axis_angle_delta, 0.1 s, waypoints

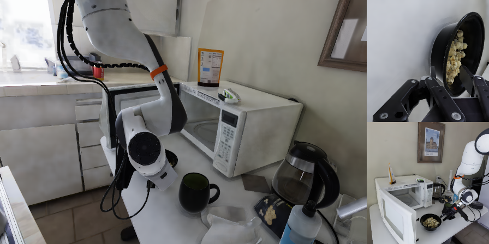R 475 -48 70, 51 51 -70, 49 50 72, 42. Camera 69 -517 526, 71 60 -38, 67 -74 9

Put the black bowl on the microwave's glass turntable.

position: 1.5 1.2 -2.3; rotation: -0.53 0.80 0.27 1.3; gripper: 4.2
